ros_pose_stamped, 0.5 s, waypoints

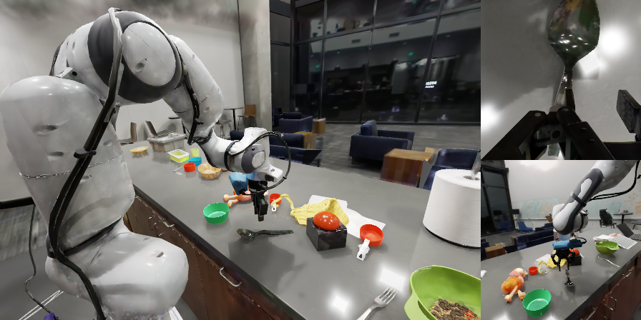R 468 88 83, -1 1 -100, 52 85 1, 45. Camera -14 -341 543, 65 69 -33, 71 -70 -8
pose: {position: {x: 0.4677, y: 0.0878, z: 0.0828}, orientation: {x: -0.270, y: -0.963, z: -0.005, w: 0.008}}
gripper: {position: 0.0448}

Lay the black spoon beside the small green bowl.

pose: {position: {x: 0.4386, y: 0.0787, z: 0.0856}, orientation: {x: -0.320, y: -0.947, z: -0.003, w: 0.000}}
gripper: {position: 0.0451}
